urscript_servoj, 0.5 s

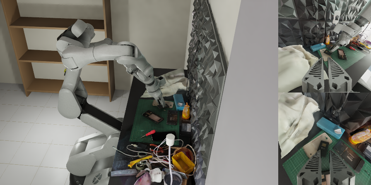R joints 41 -12 -137 -103 134 -16 -24, 507 69 45, 32 28 -91, 71 -70 3, 34. L joints 121 22 -34 -153 -32 48 -29, 383 213 134, 73 -45 -51, -47 -88 11, 18. Camera 525 -1549 1244, -9 82 -56, 99 11 0
servoj([0.7100, -0.2126, -2.3927, -1.8040, 2.3332, -0.2716, -0.4222]) # right
rq_move(182) # right
servoj([2.1046, 0.3893, -0.5883, -2.6659, -0.5563, 0.8303, -0.5063]) # left
rq_move(216) # left

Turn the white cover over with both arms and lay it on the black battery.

servoj([0.6801, -0.1679, -2.3421, -1.8075, 2.4833, -0.2043, -0.5998]) # right
rq_move(165) # right
servoj([2.1020, 0.3893, -0.5890, -2.6659, -0.5564, 0.8303, -0.5061]) # left
rq_move(217) # left
